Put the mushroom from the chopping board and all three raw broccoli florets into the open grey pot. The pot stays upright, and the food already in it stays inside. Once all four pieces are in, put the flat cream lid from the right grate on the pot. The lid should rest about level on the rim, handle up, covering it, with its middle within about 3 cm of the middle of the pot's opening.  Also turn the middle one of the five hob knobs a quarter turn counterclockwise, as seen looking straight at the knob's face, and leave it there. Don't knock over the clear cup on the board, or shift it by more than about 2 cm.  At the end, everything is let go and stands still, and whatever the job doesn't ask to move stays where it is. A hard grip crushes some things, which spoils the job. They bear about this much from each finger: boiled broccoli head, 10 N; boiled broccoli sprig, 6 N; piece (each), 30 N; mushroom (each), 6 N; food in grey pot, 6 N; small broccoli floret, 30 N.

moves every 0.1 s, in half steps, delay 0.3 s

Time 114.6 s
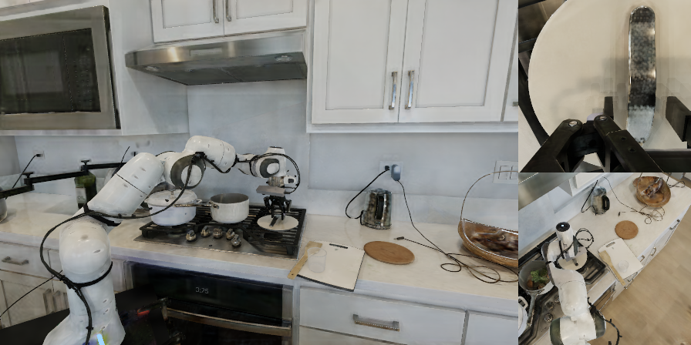C510 R524611543504600507413500550049e433534457

R496496493
R494492493
R495492495
R497496497
hold
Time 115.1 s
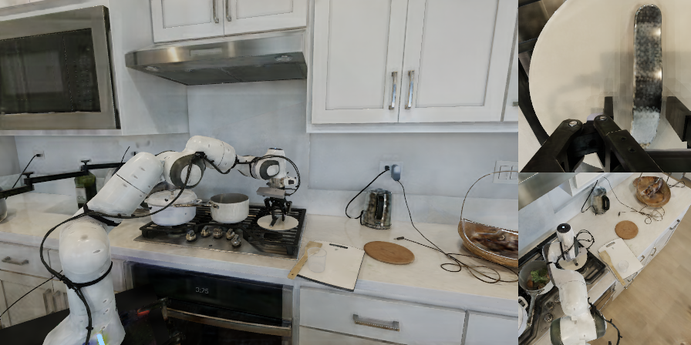C510 R524612543505600508413500550049e432533457

R502504501
R502504501
R503504503
R503502503
R503502503
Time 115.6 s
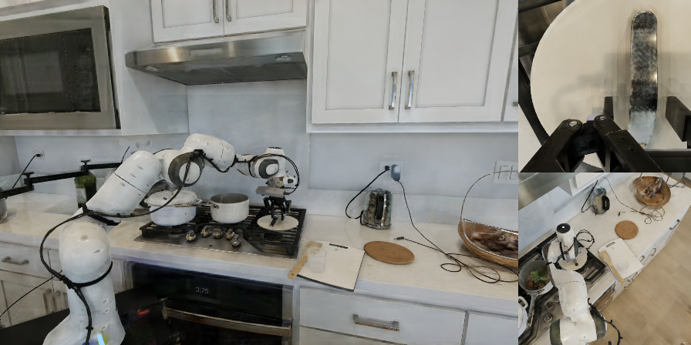C510 R523611542505600507413500550049e432531456

R501502504
R502502506
R502502506
R502502506
R502502506
R502502506
R501500504
R503500503
R503498503
R502498501
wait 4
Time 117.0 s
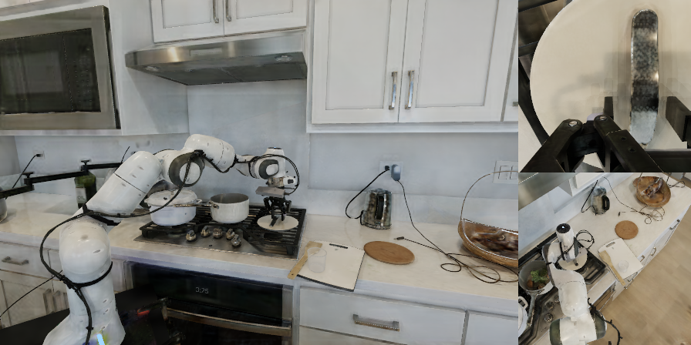C510 R524612543505600507414501550049e432532456

hold
R500500500501498502460
R500500500501498502460
R498500501501498502460
R498500499501498502463
R498500499499498502473
R498500499499498502478
